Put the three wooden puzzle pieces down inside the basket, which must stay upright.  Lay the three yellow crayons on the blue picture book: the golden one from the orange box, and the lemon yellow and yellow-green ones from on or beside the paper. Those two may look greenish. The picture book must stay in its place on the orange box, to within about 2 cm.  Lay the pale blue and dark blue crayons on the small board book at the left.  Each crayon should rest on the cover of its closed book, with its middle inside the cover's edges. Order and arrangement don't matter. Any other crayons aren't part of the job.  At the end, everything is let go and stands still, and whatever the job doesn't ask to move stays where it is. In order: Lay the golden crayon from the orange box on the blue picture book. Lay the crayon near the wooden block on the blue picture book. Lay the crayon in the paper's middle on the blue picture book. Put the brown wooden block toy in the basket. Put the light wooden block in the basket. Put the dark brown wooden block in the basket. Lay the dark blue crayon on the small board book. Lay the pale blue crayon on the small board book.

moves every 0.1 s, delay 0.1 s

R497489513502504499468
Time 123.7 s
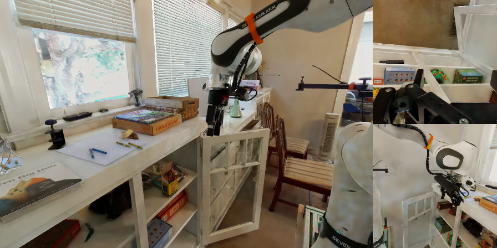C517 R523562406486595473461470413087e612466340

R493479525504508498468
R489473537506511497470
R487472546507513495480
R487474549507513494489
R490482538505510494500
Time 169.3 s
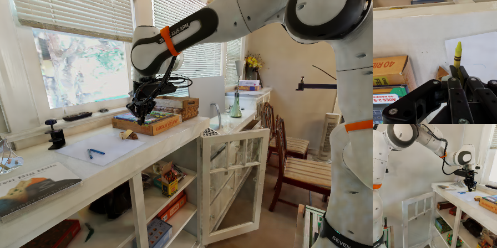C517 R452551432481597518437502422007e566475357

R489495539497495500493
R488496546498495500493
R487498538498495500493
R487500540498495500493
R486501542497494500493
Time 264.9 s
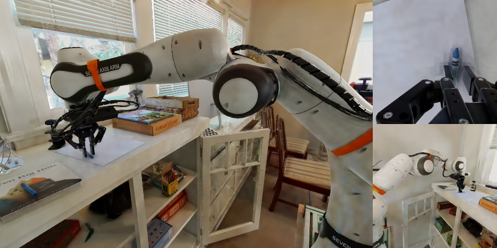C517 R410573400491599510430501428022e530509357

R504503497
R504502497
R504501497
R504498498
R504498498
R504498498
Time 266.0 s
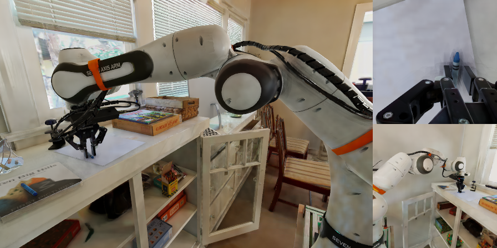C517 R411573399492599509430501428022e531507356

hold
R499501500500500500478
R499501500500500500478
R499501500500500500480
R499501500500500500490
R499501501500500500493
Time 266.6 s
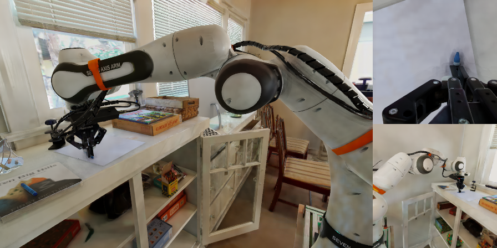C517 R411573399492599509430501428007e531507356

R499501501500500500493
R499501501500500500493
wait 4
R500494499
R501487497
R503472493
R506458489
R507462489
R508472491
R508485494
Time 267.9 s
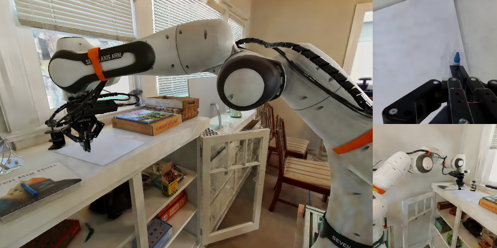C517 R410564397489599509431499428007e532505356

R507494497
R506497497
R505497498
R503496499
R501497501
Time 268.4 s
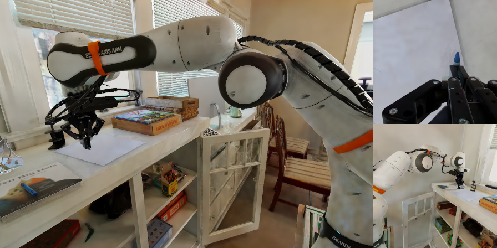C517 R412563395491599508430500428007e532504355

R501497502
R501499503
R500500503
R500500502
hold
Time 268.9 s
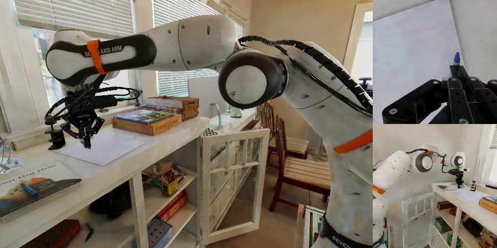C517 R412563396492599509430501428007e532504355

hold
hold
hold
R498496486
R496490472
R495487465
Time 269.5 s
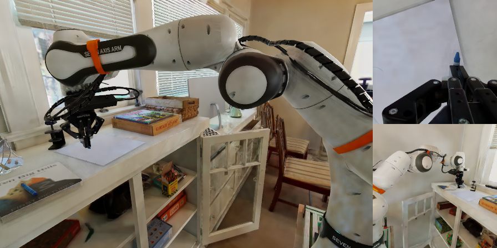C517 R412562394492599509430501428007e532504354

R494488459
R494490457
R494493456
R496495467
R496499466
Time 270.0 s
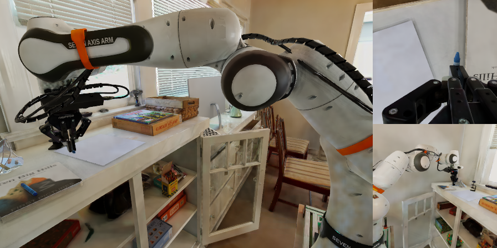C517 R408559377492599509430501428007e531504348

R495504465
R494506463
R494507467
R494515475
R494520483
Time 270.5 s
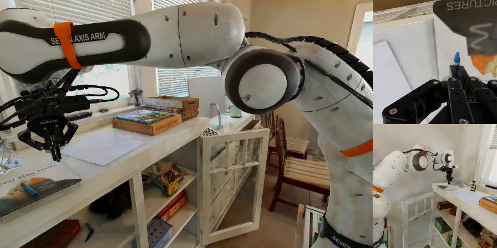C517 R407559363492599510430501428007e531505344

R494522490
R493522493
R493519494
R492516494
R492514493
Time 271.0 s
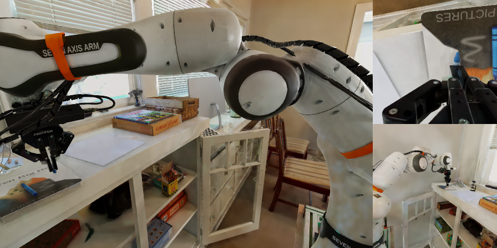C517 R406565360494599510430503429007e530506342

R493513493499500503493
R493514493499500503493
R493514494
R495511495
R495509496
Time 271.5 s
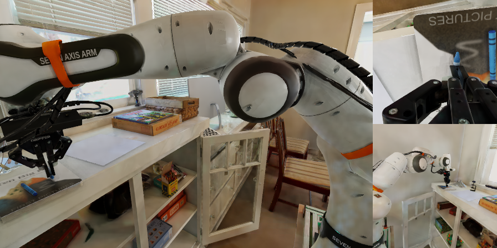C517 R405568359494599510430503429007e529507341

R495507497
R495506498
R495506498499499502517
R495506498499499502517
R497505498499499502517
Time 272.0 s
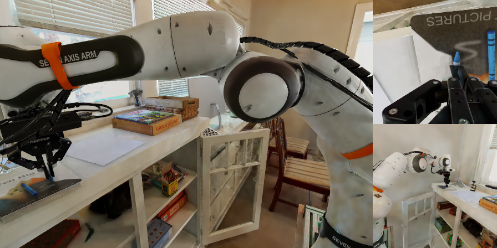C517 R405569358493599510430502429015e529507341

R498504499499499501508
hold
R502499501
R501497501
R502497501
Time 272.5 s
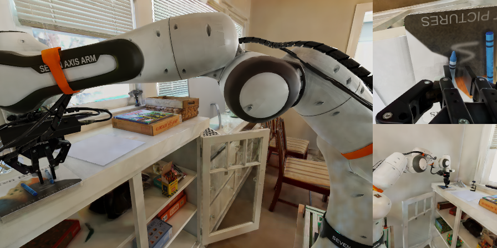C517 R404570358492599509430501428023e529507341

R502497501
R502497500
R502498500
hold
hold
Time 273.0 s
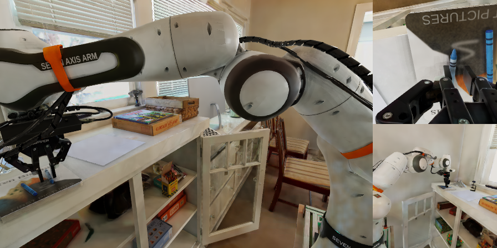C517 R404569358491599509430500428023e529507341

hold
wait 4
R501491499
R502482498
R504466497
R505453495
